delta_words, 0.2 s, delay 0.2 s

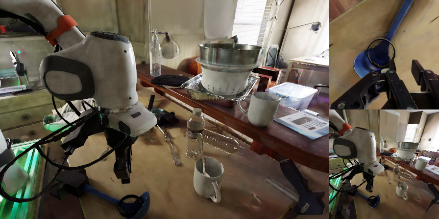R -98 370 345, 0 100 -1, -8 1 100, 28. Camera 474, 1 45 89, 100 -1 0

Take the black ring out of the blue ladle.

R right 8 down 5 near 11 tipaway 0 open 1
